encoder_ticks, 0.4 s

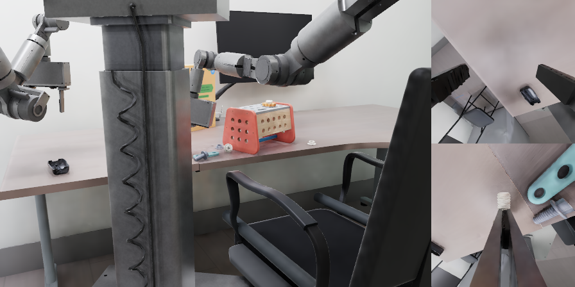R joints 144 -106 -104 -33 9 89 43, 415 52 53, -7 21 -98, -10 -98 -20, 0. L joints 56 72 -87 -105 -13 142 -21, 411 549 170, -2 2 -100, 4 -100 -2, 96. Camera -810 -273 369, 96 16 -24, 17 -99 -1
3687,846,862,1671,2146,3062,2543,0,2682,2866,1057,848,1896,3665,1804,96

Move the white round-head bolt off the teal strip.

3679,850,829,1678,2197,3040,2308,0,2682,2866,1057,848,1896,3665,1804,96
